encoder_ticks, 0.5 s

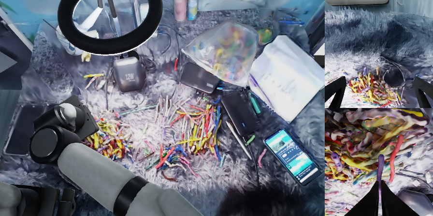R joints -45 -14 -63 -60 -55 28 -79, 507 149 82, 21 -7 -98, 81 58 13, 3. L joints -22 79 -28 -140 -34 -47 -77, 306 174 154, 3 -2 -100, 2 100 -2, 89. Camera 310 -79 683, 38 6 -92, 5 -100 -5
1539,1891,1326,1367,1421,2368,1152,3,1800,2944,1727,455,1659,1511,1169,89

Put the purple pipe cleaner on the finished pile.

1566,1846,1337,1431,1399,2348,1186,0,1805,2946,1726,449,1653,1515,1172,89
